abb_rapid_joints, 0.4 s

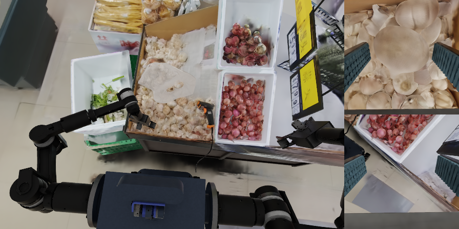R joints 51 -3 -110 101 123 -20, 300 -498 453, 29 -1 -96, 61 -77 20, 84. L joints 16 69 -80 107 -78 -46, 399 129 42, 8 -3 -100, 25 97 -1, 79. Camera 54 -45 1295, 32 1 -95, 7 -100 1
T_ROB_R: MoveAbsJ [51.0,-3.1,-110.1,100.5,122.7,-19.8], vmax, fine, tool0;
T_ROB_R: g_MoveTo 84.4;
T_ROB_L: MoveAbsJ [15.7,69.0,-79.9,106.7,-77.9,-46.0], vmax, fine, tool0;
T_ROB_L: g_MoveTo 79.1;

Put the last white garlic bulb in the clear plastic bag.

T_ROB_L: MoveAbsJ [15.7,69.0,-79.9,106.6,-77.9,-45.5], vmax, fine, tool0;
T_ROB_L: g_MoveTo 67.5;
